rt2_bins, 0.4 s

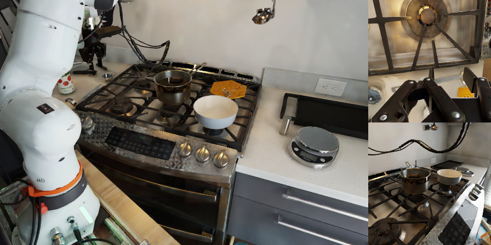R 400 495 192, -10 -1 -100, -95 -28 10, 50. Camera -78 -522 640, 58 56 -60, 69 -73 -2

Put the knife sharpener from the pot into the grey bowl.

0 183 61 130 126 136 128 109
